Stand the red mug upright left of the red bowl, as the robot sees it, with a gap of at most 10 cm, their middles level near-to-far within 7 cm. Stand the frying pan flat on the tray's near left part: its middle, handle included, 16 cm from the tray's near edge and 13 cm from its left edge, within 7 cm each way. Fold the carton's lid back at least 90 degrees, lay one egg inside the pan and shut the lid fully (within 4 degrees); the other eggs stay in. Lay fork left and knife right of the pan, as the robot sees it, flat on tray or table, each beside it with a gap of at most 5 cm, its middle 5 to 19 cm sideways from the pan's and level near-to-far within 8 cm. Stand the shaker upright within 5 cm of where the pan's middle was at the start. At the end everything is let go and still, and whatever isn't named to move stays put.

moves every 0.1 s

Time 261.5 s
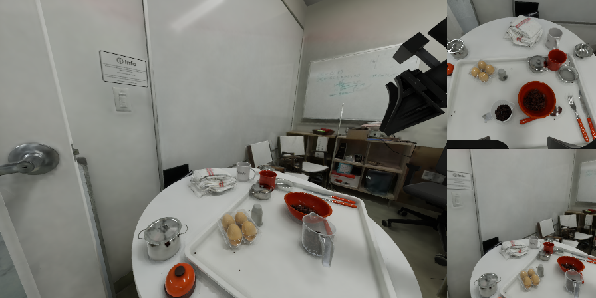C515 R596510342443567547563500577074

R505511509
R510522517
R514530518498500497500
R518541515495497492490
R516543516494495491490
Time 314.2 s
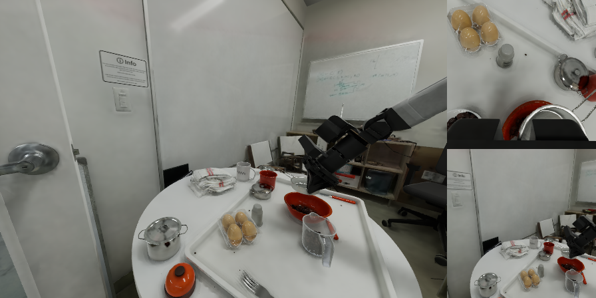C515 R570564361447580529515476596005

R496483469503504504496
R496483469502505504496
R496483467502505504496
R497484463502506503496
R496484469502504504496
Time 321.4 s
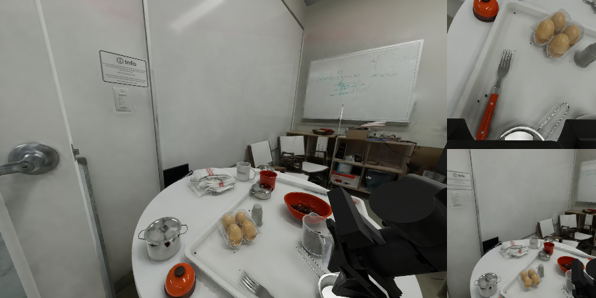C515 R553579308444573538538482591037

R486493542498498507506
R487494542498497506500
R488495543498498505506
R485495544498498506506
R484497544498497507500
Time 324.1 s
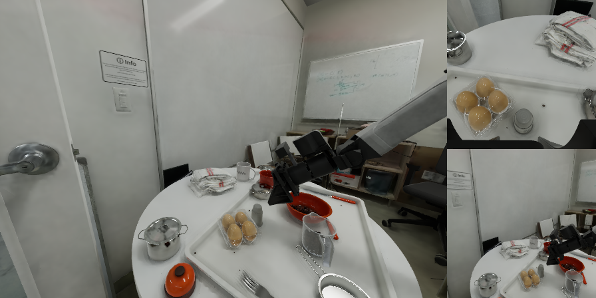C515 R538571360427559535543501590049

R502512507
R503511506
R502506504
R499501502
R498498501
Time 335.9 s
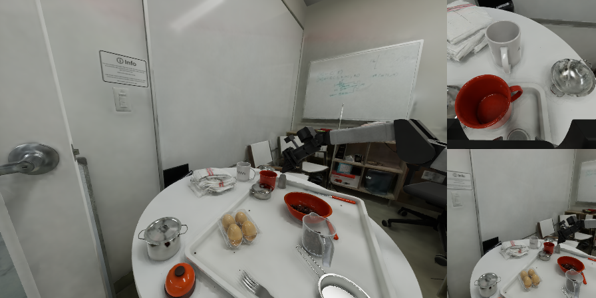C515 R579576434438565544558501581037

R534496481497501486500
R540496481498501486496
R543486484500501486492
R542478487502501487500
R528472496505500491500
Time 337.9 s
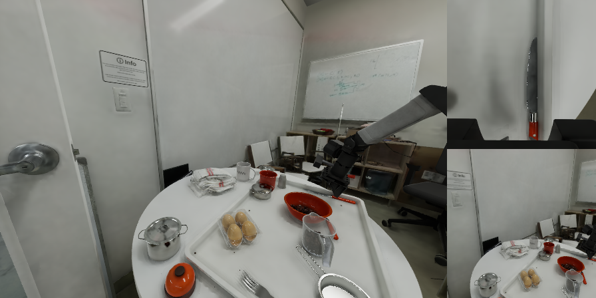C515 R630591403485596525558488581026

R517481498504499497500
R513481500504499498500
R510481501504499498500
R509481502505499498500
R509482502505499498500
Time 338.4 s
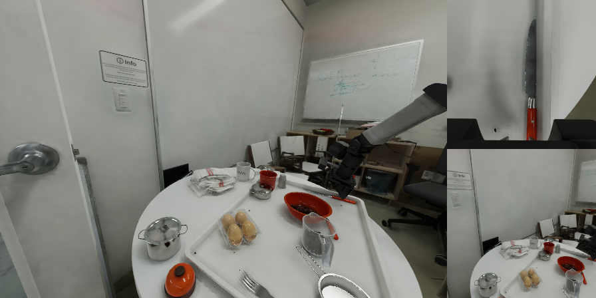C515 R634592401488596525557487581026

R509482501504499498500
R509482501504499499500
R506481503504499499500
R504480505504499499500
R502480506505499500500
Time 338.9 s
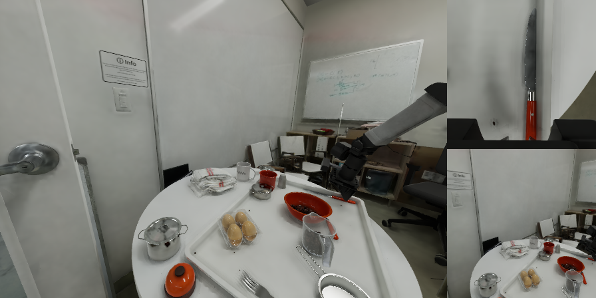C515 R637592399489596524557486581026

R501480506505499500500
R501480505504499500500
R501480505504499500500
R501483505504500500500
R501490502
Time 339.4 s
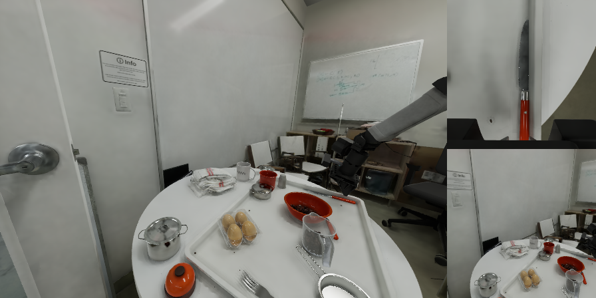C515 R636587401488595529557483581026

R502499499
R501503497
R501503497
R500503499
R500502499
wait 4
R494508503
R490513506
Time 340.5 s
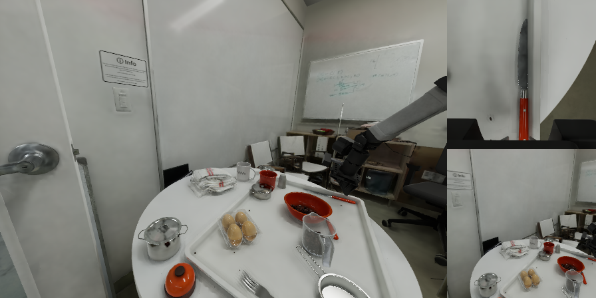C515 R637587401489595529557482580026

R489514507
R488518508
R488519507
R487518508
R487517507
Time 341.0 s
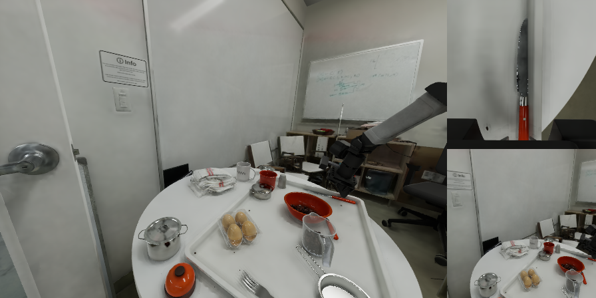C515 R636591403489595528557483580026

R488514506
R490514506
R491514505
R492516505
R492514504
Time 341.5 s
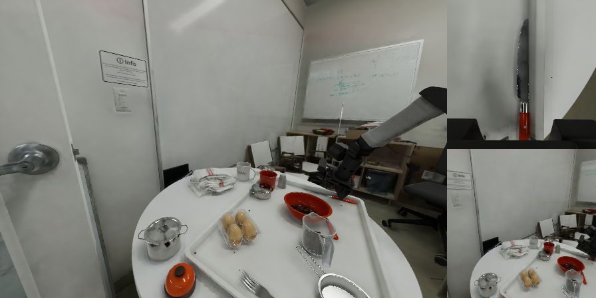C515 R635594404489595528557482580026

R492511503
R492508504
R492507504
R492507504
R492507504
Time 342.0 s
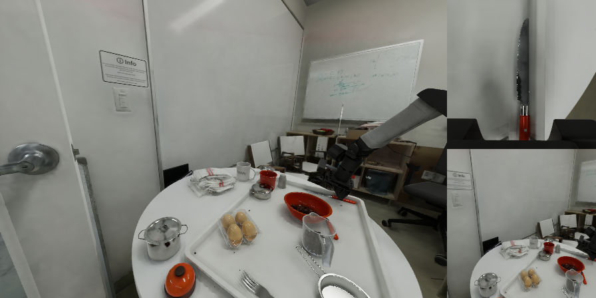C515 R635595404489595529557482580026

R494506502
R496504500
R497503500
R498503499
R499503499
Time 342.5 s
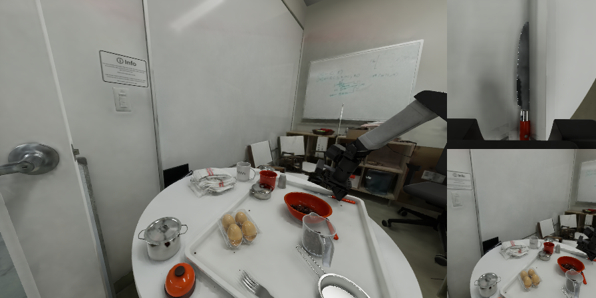C515 R634596405489595529557482580026

R499502498
R499502498
R499502498
R499502498
R499502498
R500502498
R500502499
R500502499
hold
R500501498
R500501498
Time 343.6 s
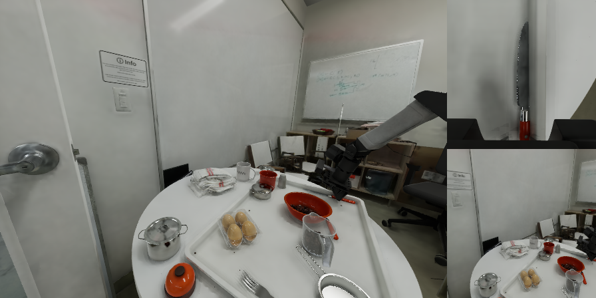C515 R634596405489595529557482580026

R500501498
R500501498
R500501498
R492501496499498500500
R484501494499496500500
R476501492499494500500
R472501490499493501500
R478501492499494501500
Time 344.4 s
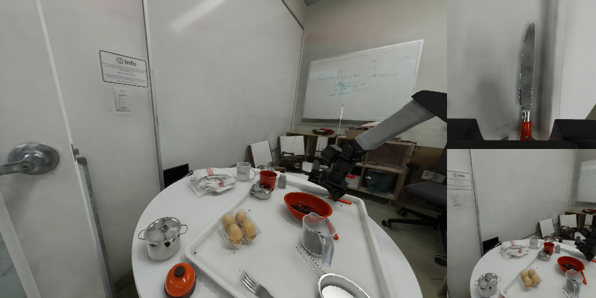C515 R628596404489595529553480583026

R482501492499495502500
R486501493498496502500
R485501493498496502500
R484501492498496502500
R485501493498496502500
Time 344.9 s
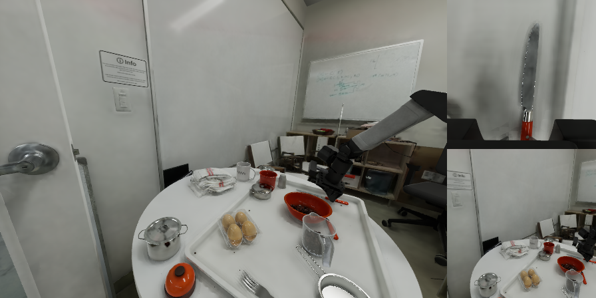C515 R623596402489595529549480585026

R487501493498497502500
R487501493498497503500
R487501493498497503500
R489501493498497503500
R490501494498497502500
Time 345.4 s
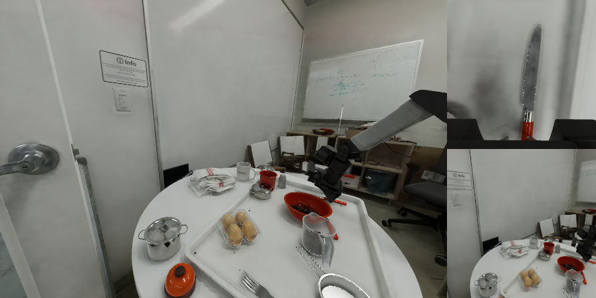C515 R621596402488595529548480586026

R492501494498498502500
R492501494498498503500
R493501495498498503500
R494501495498498502500
R493501495498498502500
R494501495498498502500
R494501495498498502500
R495501496498499502500
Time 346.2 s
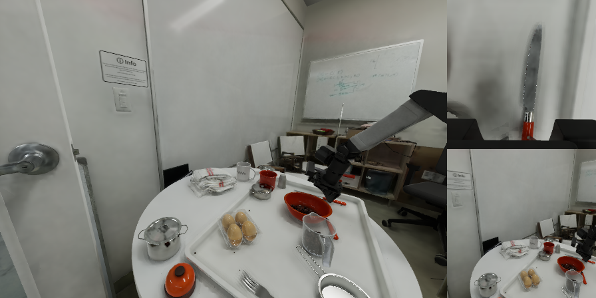C515 R620596401488595529547480586026

R496501496498499502500
R496501496498499502500
R497493499498499502500
R499485502498499502500
R506481503495503504500
R515477508493507506500
R516477515496509506500
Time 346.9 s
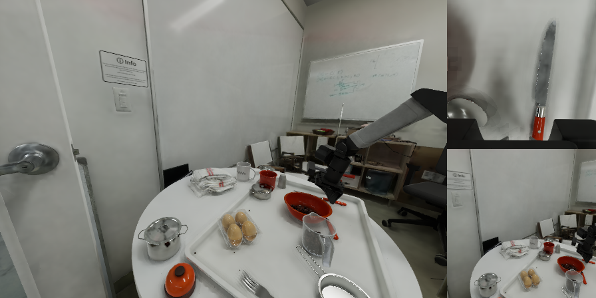C515 R619594397483597517547493588026

R520480520500510505500
R520485516500509503500
R518488511498508502500
R517488512499507502500
R516488514501506501500
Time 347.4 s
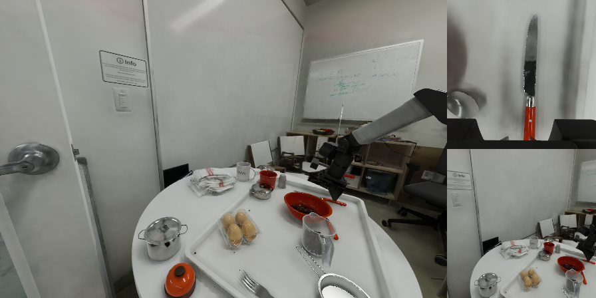C515 R623592398478597511554502584026

R515488514502505500500
R513489515503505499500
R512489514504504498500
R513489514504504498500
R513489514504504498500
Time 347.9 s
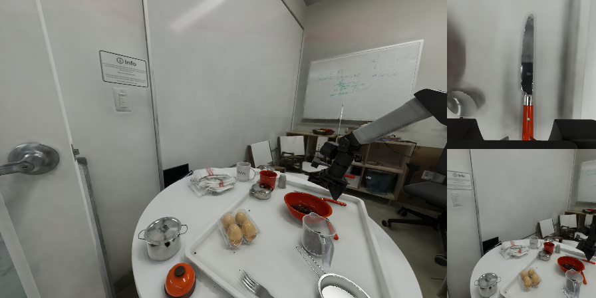C515 R624592398477597511555504583026

R512490513504503498500
R509492509504502497500
R505494505503501498500
R502494503
R501494503
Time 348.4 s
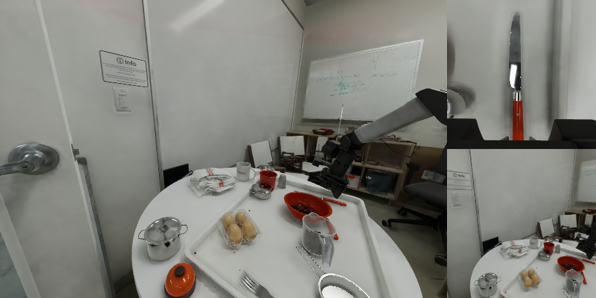C515 R626591400479597513557502582026

R500494502
R499494502
R499495502
R499495501
R499496500
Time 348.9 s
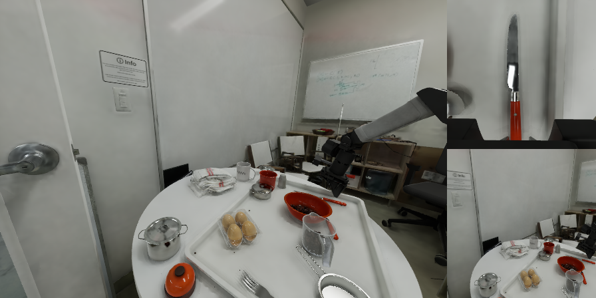C515 R626590401479597515557500582026

R500498499
hold
R500502498
R500502498
R500502498
R500502499
hold
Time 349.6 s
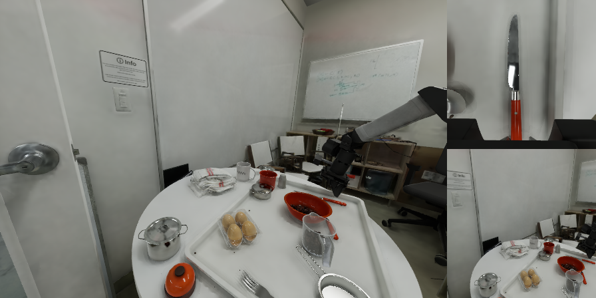C515 R626589401479597515557500582026

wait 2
R494507500500499500500
R491511499500498500500
R490513499
R492517497
R494521496497498499500
R496524495497498499500
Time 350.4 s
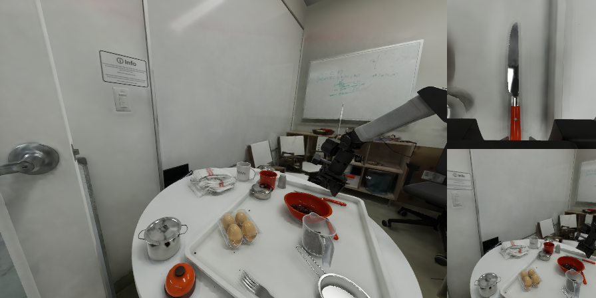C515 R625590402478596517557498582026

R497526495497499499500
R497525496497499499500
R497525495497499499500
R497526494496499499500
R497524494496499499500
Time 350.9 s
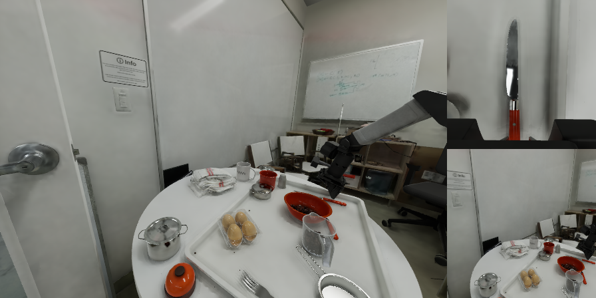C515 R625593402478596517557498582026

R497521494497499499500
R497518496497499499500
R497516496
R497516495497499499500
R497516495497499499500
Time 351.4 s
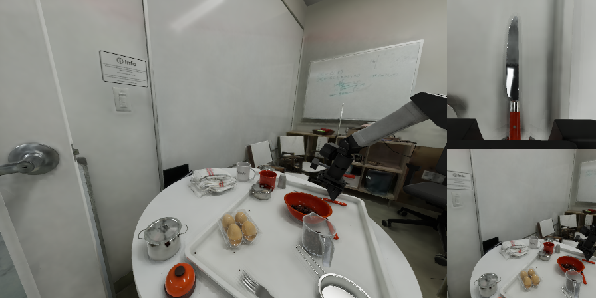C515 R624595402478596516556499583026

R497513495
R498507498
hold
hold
hold
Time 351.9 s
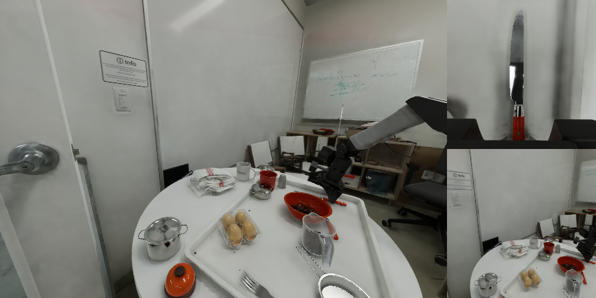C515 R624598401479597514556500583026

hold
R501500500500500500474
R501500499500500500474
R501500499500500500488
R501500499500500500488
R501500499500500500488
R500493500
R499486501
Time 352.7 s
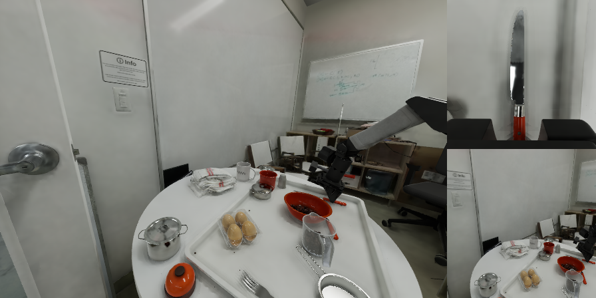C515 R624598401479597514556500583013

R497472502500501500490
R493458505501502501490
R485451499504510503490
R478447493507517505490
R475447482506522505490
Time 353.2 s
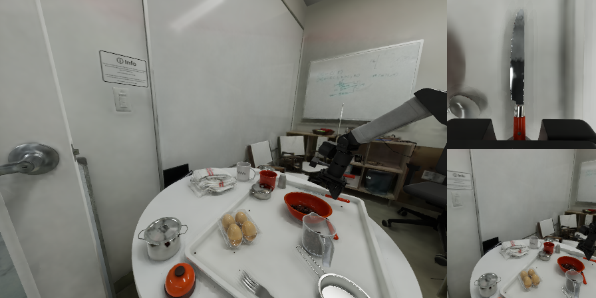C515 R621589396480597512563503578013

R476454475504526505490
R479464469503528504490
R482471466502530504490
R482475464501530504490
R481477465502531505490
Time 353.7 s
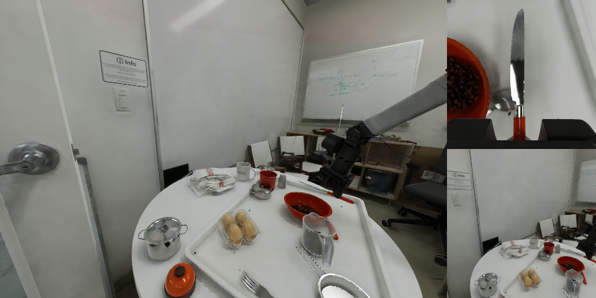C515 R612581382481596519584506555013

R480479466503531505490
R480481465503531505490
R480484465502531505490
R480485465502531505490
R480487466503532506490
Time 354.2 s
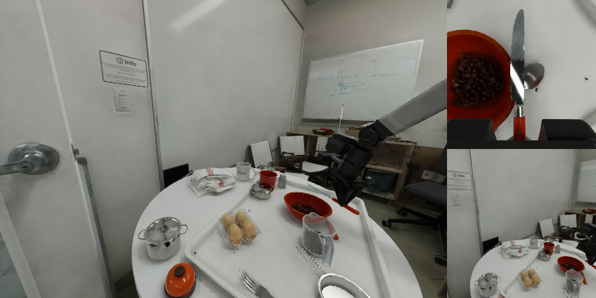C515 R604579365485596524597509524013

R480487466503532506490
R480488466503532506490
R480489467503532506490
R480492468503532506490
R480494468504533507490
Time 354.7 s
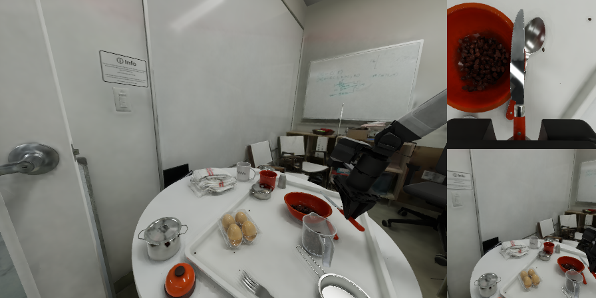C515 R596579348492596527599511490013

R481498469504533507490
R481501470504533507490
R481505472504533507490
R482508474504533507490
R484512476503531507490
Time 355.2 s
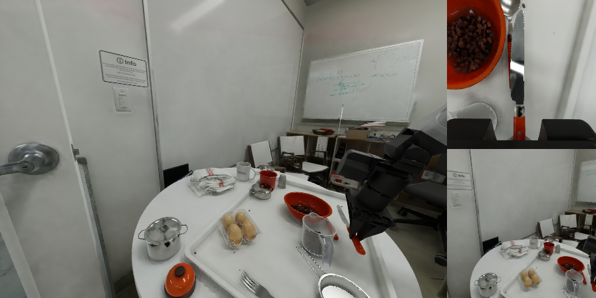C515 R588583334497595531589517458013

R488516478502529506490
R495515485501523504490
R499515490501515502490
R498514494502509502490
R500512496502505500490
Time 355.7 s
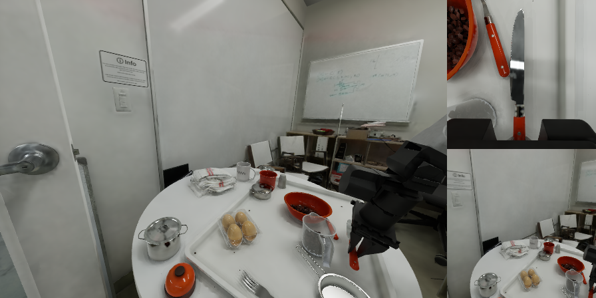C515 R584589328499595532578521440013

R504512495501503499490
R504511498
R504509499
R505509499
R505509499
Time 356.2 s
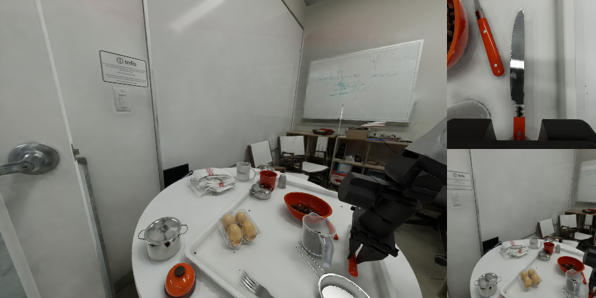C515 R583592327500595532577521439013

R505507499
R505507498
R505507498
R504508499
R505508498
